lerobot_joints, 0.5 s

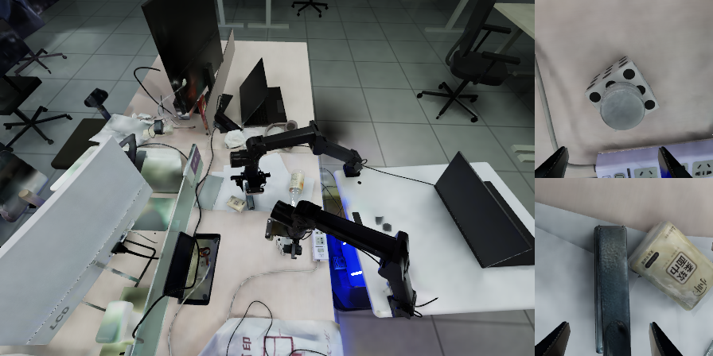R joints 10 143 138 -75 -12 -89, 511 -188 63, 12 23 -97, 98 14 15, 59. L joints -32 119 113 -77 -1 -20, 359 75 122, 7 -4 -100, -21 -98 3, 66. Camera 469 355 945, -4 -56 -83, -100 6 0
{"right_j1.pos": 9.7, "right_j2.pos": 142.9, "right_j3.pos": 138.3, "right_j4.pos": -75.2, "right_j5.pos": -12.0, "right_j6.pos": -89.2, "right_grip.pos": 67, "left_j1.pos": -32.3, "left_j2.pos": 118.7, "left_j3.pos": 112.6, "left_j4.pos": -77.0, "left_j5.pos": -1.4, "left_j6.pos": -20.3, "left_grip.pos": 75}

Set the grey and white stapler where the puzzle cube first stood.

{"right_j1.pos": 10.3, "right_j2.pos": 143.7, "right_j3.pos": 134.8, "right_j4.pos": -70.7, "right_j5.pos": -11.6, "right_j6.pos": -88.2, "right_grip.pos": 67, "left_j1.pos": -32.4, "left_j2.pos": 100.4, "left_j3.pos": 92.5, "left_j4.pos": -66.7, "left_j5.pos": -1.2, "left_j6.pos": -20.3, "left_grip.pos": 75}
